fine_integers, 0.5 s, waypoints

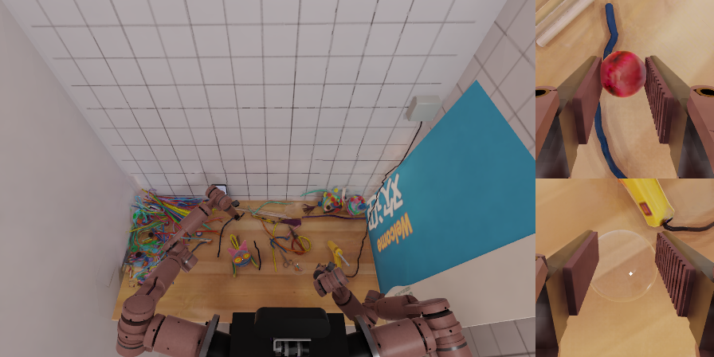R 295 -204 93, 45 -27 -85, -53 -85 0, 37. L 577 229 55, 17 -20 -97, -76 -65 0, 27. Camera -102 39 1364, 57 2 -82, 1 -100 -2
29523,-20424,9325,27781,-7894,7913,3675,57706,22881,5540,27325,-12675,3576,2680

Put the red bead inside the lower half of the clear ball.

29520,-20418,9327,27782,-7895,7916,3880,56476,20978,9478,27206,-12876,3519,2064
